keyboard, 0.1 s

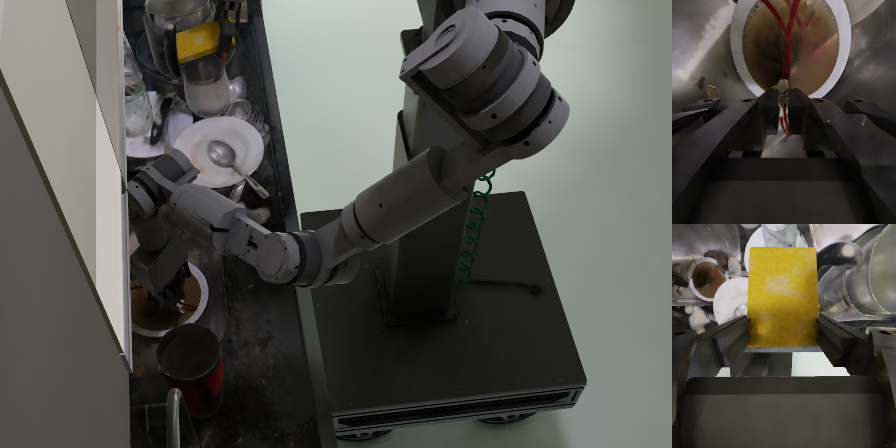R -216 1059 1224, -25 97 -5, -16 1 99, 64. L -303 1340 815, -1 100 10, 54 -8 84, 9. Base. Camera 1429, 0 81 59, 100 0 0

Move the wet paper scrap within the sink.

R> x4 L> a2 r2 s5 j1 x9
